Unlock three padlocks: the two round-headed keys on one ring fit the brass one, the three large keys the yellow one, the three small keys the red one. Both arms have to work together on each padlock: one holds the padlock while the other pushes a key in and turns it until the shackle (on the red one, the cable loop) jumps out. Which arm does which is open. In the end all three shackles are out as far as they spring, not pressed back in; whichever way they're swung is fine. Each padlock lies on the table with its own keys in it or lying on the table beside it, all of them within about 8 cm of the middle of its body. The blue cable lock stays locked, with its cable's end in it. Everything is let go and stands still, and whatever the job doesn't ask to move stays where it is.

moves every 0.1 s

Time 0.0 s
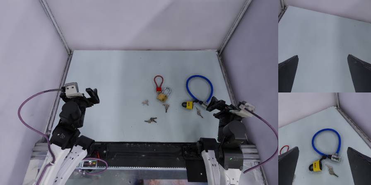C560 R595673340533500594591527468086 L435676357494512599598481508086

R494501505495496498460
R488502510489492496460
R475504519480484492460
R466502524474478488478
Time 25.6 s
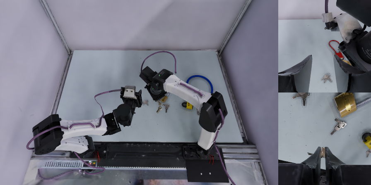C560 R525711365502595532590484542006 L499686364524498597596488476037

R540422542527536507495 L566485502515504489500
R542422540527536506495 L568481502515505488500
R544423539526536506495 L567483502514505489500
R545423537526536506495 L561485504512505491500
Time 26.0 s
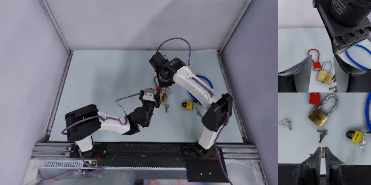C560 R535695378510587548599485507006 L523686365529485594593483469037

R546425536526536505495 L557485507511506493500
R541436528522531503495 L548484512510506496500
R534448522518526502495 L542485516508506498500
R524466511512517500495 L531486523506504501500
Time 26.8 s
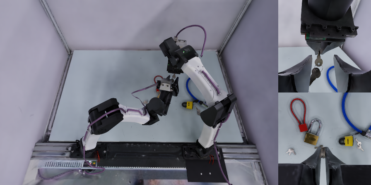C560 R547680389525578557595490472006 L543674376531469590589477462037

R508477499507503499495 L508513508499503508500
R507479499507502500495 L507516504498502508500
R505483498505501500495 L505515504498502507500
R503488497504501500495 L504514504498501506500
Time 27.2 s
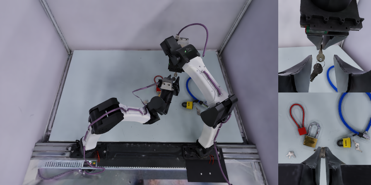C560 R549677389528575560594490469006 L544675377532470590589479461037

R502491497 L503512504498501506500
R500494498 L502510504499501505500
R498497498 L501507503499501503500
R497500499 L500504502
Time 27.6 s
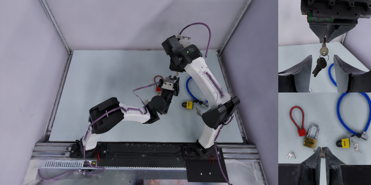C560 R549674388528574561594491468006 L545677378535473590590482460037

R497502500 L500502500
R498502501
R499502501
R499502501
R499502501
R499502501
R499502501
R499502501
R499502501
R499502501 L502504503500500501495
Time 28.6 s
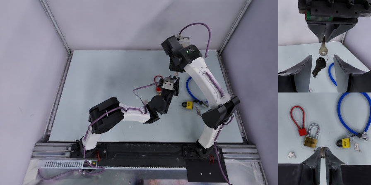C560 R549674388528574562594491468006 L545677378535473590590482460036

R499502501 L505508506500500501495
R499502501 L505508506
R499502501 L505503508
R499502501 L503493510
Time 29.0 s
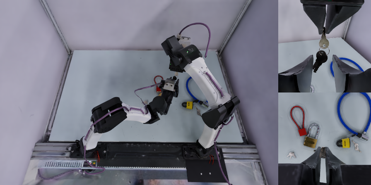C560 R549674388528574562594491468006 L546682379536475590590485460032

L504486511502500497500
L504486511
L505490510
L506493509
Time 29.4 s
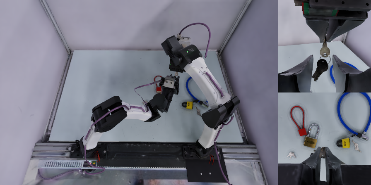C560 R549674388528574562594491468006 L546680382535473590590483460032

L506493510
L505493508
L504494506
L503495503
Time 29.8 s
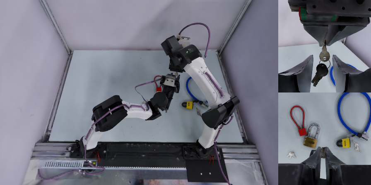C560 R549675388528574561594491468006 L547679383535474590590483460032

L503495502
L503495502
L503494502
L502495502
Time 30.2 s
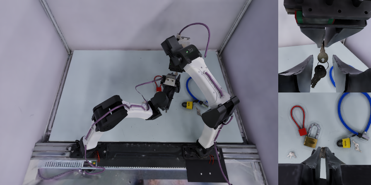C560 R549675388527574561594491468006 L548679383535473590590483460032

L501497502
hold
hold
hold
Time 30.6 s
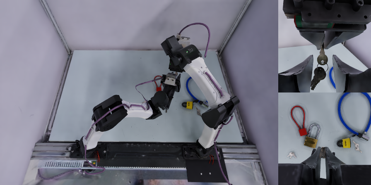C560 R549675388527574562594491468006 L548678384535473590590483460032

hold
hold
L500500500500500500468
L500500500500500500468
L500500500500500500480
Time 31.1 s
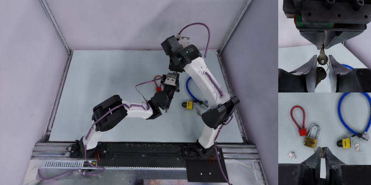C560 R549675388527574562594491468006 L548678384535473590590483460019

L500500500500500500482
L500500500500500500482
L500500500500500500482
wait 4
R500500499500500500519
R500500499499500500519
R500500499499500500516
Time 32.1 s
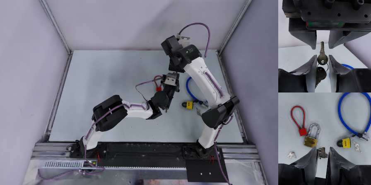C560 R549675388527574562594491468023 L548678384535473590590483460019

hold
hold
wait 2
R501497498
R500495497
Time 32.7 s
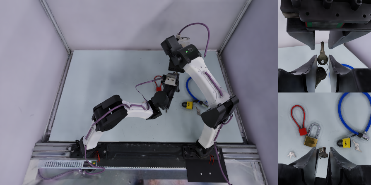C560 R548675388527574561595491469024 L548679384535473590590483460019

R498489491
R496485486
R506483482
R519482480
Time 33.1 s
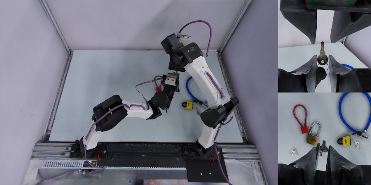C560 R548671386526574561595492469024 L548679384535473590590483460019

R539483475499503500540
R553477469499504502540
R554491468498513506540
R545510470495519510517
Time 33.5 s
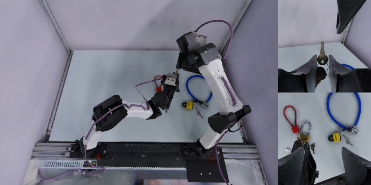C560 R562665379529575559592496460071 L548679384535473590590483460019

R528541477490527514513
R515561483487534519500
R510569487487540522500
R508567488490543524500
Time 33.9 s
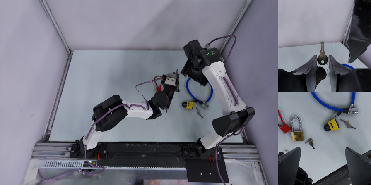C560 R570682373533587537574500433079 L548679384535473590590483460019

R507564490493545525500
R506562492494546525500
R504560493495547525500
R504558494496547525500
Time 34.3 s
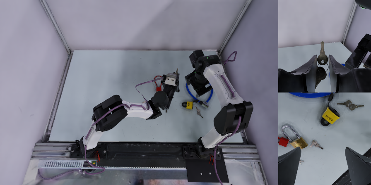C560 R575702369526596513537502407079 L548679384535473590590483460019

R503560494495546525500
R502561494495545524500
R500560496496538521500
R498560498497531518500
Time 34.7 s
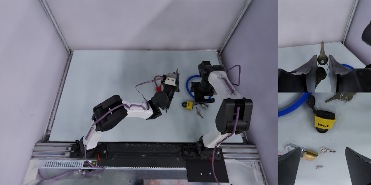C560 R578721366508600498494499400079 L548679384535473590590483460019

R495551500498520512500
R494541502500511508500
R494524503501505504500
R496514501501503502500
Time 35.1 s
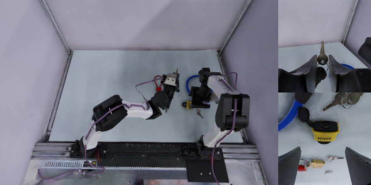C560 R577731367501600498482498402079 L548679384535473590590483460019

R497509497
R498508493
R498508491497501501500
R498508490497500501500
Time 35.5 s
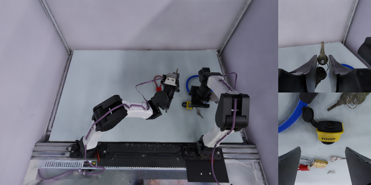C560 R577732368501600500481500402079 L548679384535473590590483460019

R498507490497500501500
R498504494
R499501498
hold
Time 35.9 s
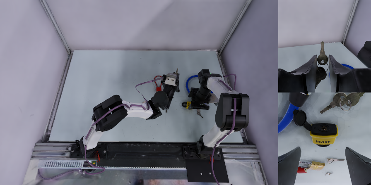C560 R577733366500600497481497402079 L548679384535473590590483460019

hold
R498502500500502500478
R497506500500503500478
R497511500500503500484
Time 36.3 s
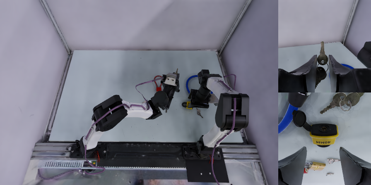C560 R577734366500600497479497402058 L548679384535473590590483460019

R497513500
R498514501
R499510502
R499509503
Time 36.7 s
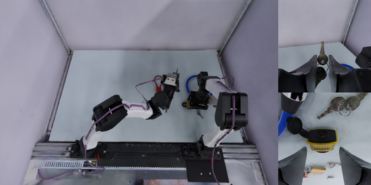C560 R576738365500600496478497403057 L548679384535473590590483460019

R499508503
R499510501
R499509500
R499507500
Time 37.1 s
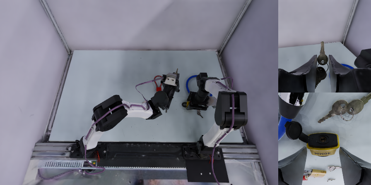C560 R576740366500600497478497403057 L548679384535473590590483460019

R499506501
R499504501
R499504500
R499502500
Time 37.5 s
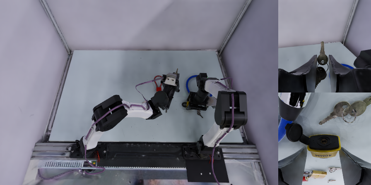C560 R576741366500600497478497403057 L548679384535473590590483460019

R499502499
R499502499
R499502499
R499502499
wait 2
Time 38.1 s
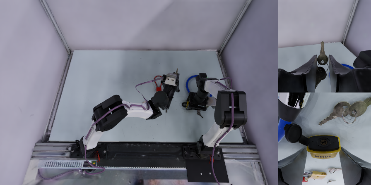C560 R576741366500600497478497403057 L548679384535473590590483460019

hold
hold
R500499500500500500460
R500500500500500500460
R500499500500500500460
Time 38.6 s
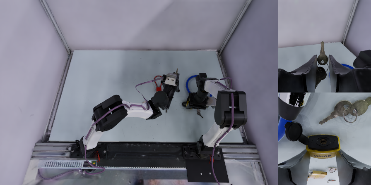C560 R576741366500600497478497402043 L548679384535473590590483460019

R501500500500500500460
R501500499499500500460
R501500499499500500460
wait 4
R501490501 L493502495493502498490
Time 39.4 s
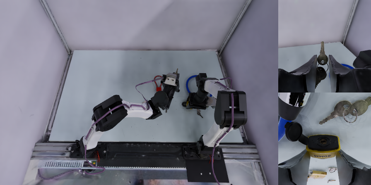C560 R576741366499600497478497403043 L548679384535473590590483460019

R501480501 L486505491487505496490
R498469500502495499490 L472511481475510492490
R495458502505489498490 L460515474466514490490
R489457503510479495490 L453519469458516487490
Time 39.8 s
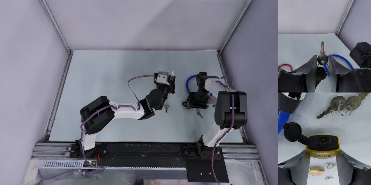C560 R575737365500600496482496402043 L540678379541487590584467457019

R484458502514470493490 L454527467454518487490
R480467500516462491490 L457543464450520489490
R480474500517457489490 L459558461447522492490
R481481500518455487490 L459565457445523493490
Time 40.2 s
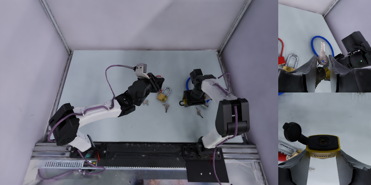C560 R568729364506600508517507402043 L526677373556511582567437462019

R481486500519453486490 L459562453445524493490
R481486503520453485490 L459556449445524491490
R480485507522453485490 L459550446446524490490
R479483510524454484490 L460546443446525489490
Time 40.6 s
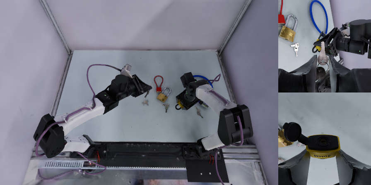C560 R561728361510597523560513421043 L511686365572536559553417485019

R478483511525454484490 L460543441446526488490
R477481512526455483490 L461538440446526487490
R476480514527456483490 L461534439447527486490
R475479515529457482490 L468526442454524487490
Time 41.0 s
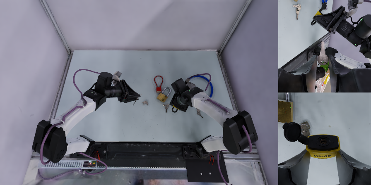C560 R553727358508591542590511459043 L497693355585544527541410516019

R474478516530458482490 L475522448460522488490
R473476517531459482490 L486519457472517492490
R471473518533460482490 L493515467481512495490
R469471518534461482490 L497511474488508498490
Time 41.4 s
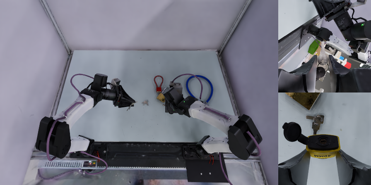C560 R546727357501582557600500498043 L493695348591541508537412531019

R467469518536462482490 L498510480491506499490
R465467518537464482490 L498512483492505500490
R463465518539466483490 L498512485493504500490
R460463517541467484490 L498511488494503501490
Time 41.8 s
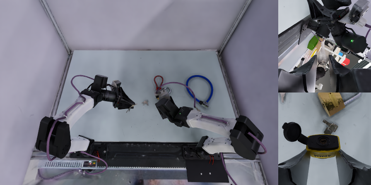C560 R536726355488567573587472541043 L492696345592540502537413533019

R459460516542468485490 L499509492495502501490
R457457515543470486490 L502506498
R454455515544472487490 L505506502
R453455513545475488490 L510508505
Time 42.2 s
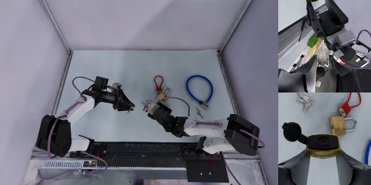C560 R525725355471549582558441556043 L492699344591541499538415537019

R452453510545476489490 L515509509
R458451509541482494490 L519510513
R464448508536486500490 L520509516503498499490
R476449509527493507490 L517507517504497500490
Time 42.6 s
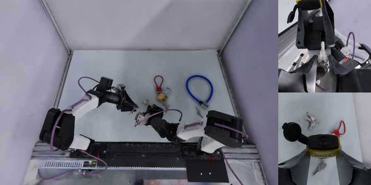C560 R515724355457532584531418547043 L497703344591540495539416538019

R485453508519498511490 L514505517505496500490
R492458506513501512490 L510502515505495500490
R494465505510502512490 L507500514505495501490
R495470504508502511490 L505500511505496501490
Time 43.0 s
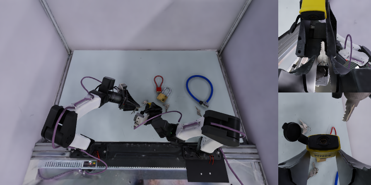C560 R513720356455525586530414541043 L499704346592540496538416537019

R495471503507502512490 L504500510504496501490
R495474502506501511490 L504500510504496501490
R495478502504501510490 L504500510504496501490
R496481502503501509490 L503500508503497501490
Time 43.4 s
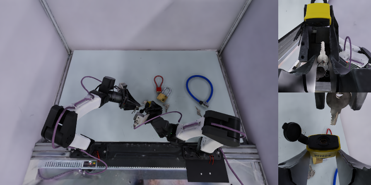C560 R513716357455519587534414537043 L499703347592540498538415536019

R497486501502500507490 L502500506502498501490
R497491501501500505490 L501500503
R497496500
hold
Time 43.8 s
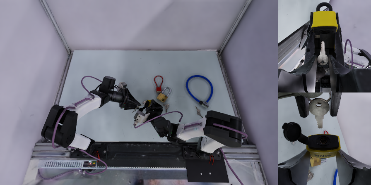C560 R512712357455515588539415535043 L500704348591541500538415536019

R498501500
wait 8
L503500501500502499490
L506501501499503499490
R500502500 L506501501499503499490
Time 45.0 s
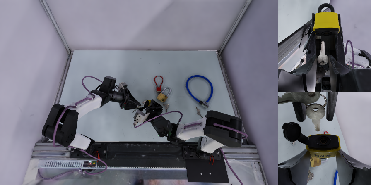C560 R512712357455515588540415535043 L500705348591542499539416537019

R500502499 L507499502499503499490
R500502500 L508497503500503498490
L507496503500503497490
L508498503500504497490
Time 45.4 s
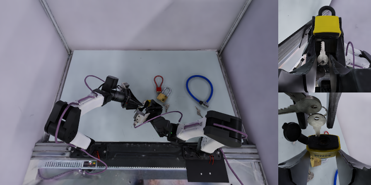C560 R512712357455516588539415536043 L502706349591542497540416538019

L508497503499504497490
L508495503500504497490
L506494502501503497490
L504493500501502497490
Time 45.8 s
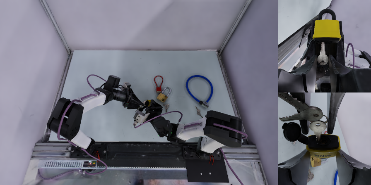C560 R512712357454516588539415536043 L504707350590542495541417538019

L502494500501502497490
L502494500501502497490
L502494500501502497490
L502494500501501497490
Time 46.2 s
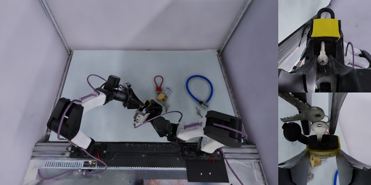C560 R512712357454516588539415536043 L504706349591541494540416537019

L501496501
L501498500
hold
hold
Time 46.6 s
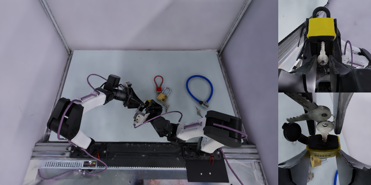C560 R512713357454516588539415536043 L504705350592539494539415536019

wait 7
L497502501
L495502502499499500490
L496502502
L497502500
L497502500
L497502500
L497502500
L497502500
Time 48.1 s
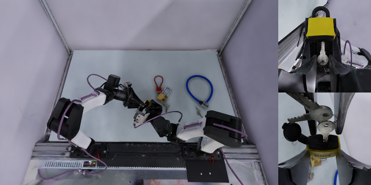C560 R512713357454516588539415536043 L504705350592539494538415536019

L497503500
L497503500
L498503499
L499502499
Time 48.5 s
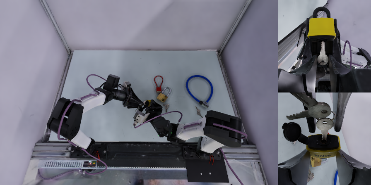C560 R512713357454516588539415536043 L504705350592539494538415537019

hold
hold
hold
L502501500
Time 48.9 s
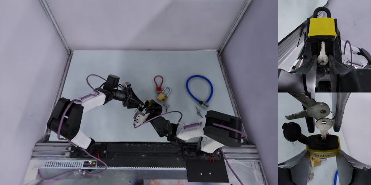C560 R512713357454516588539415536043 L504705350592539494538415537019

L504502500
L505503500
L506502499
L506501499
L506500499
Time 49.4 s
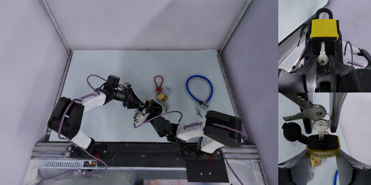C560 R512713357454516588539415536043 L504706350592539494538416537019

L506500501
L506500503
L505500503
L505500503
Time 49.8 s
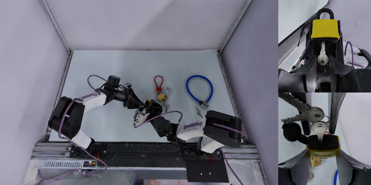C560 R512713357455516588539415536043 L504707350592539494538416538019

L505498503
L505498503
L505498503
L505498503
L504498503
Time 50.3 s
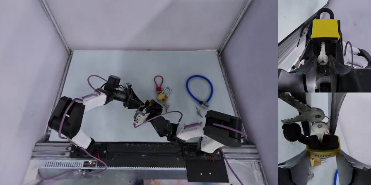C560 R512713357455516588539415535043 L505707350592539493538416538019

L503498503
L502499504
L501499504
L501499504
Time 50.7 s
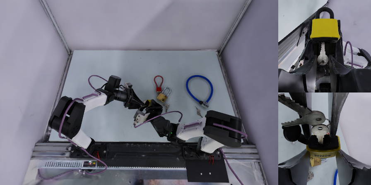C560 R512713357455516588539415535043 L505707350592538493538416538019

L501499504
L501499504
L500499504
L500499504
L500499504
L501499502
